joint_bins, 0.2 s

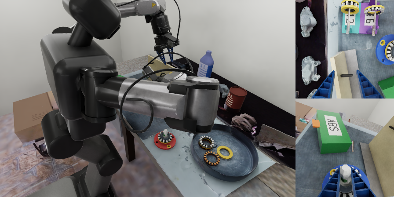R joints -83 -79 91 -125 34 -16 -6, 310 8 126, 6 86 -50, 93 13 34, 17. L joints -105 52 -68 -77 -70 -81 -52, 456 39 223, 12 -33 -93, -99 -1 -13, 38. Camera -111 -650 659, 42 67 -62, 84 -54 0

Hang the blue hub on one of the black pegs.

102 143 138 141 155 125 122 0 128 155 124 125 142 122 150 97
